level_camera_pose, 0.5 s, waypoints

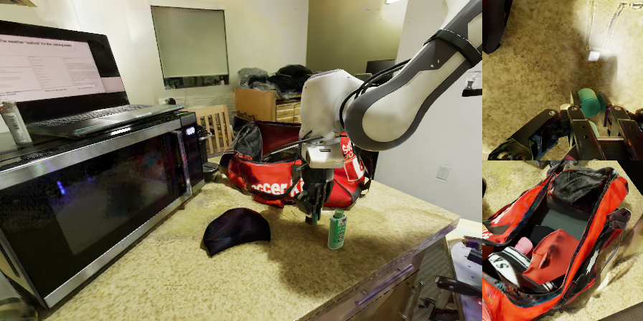R 167 354 462, 0 100 -2, 78 1 62, 24. Camera 406, -2 37 93, 100 5 0
R542588366500600498578501562024

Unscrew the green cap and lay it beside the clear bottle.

R543594367500600500577499563000
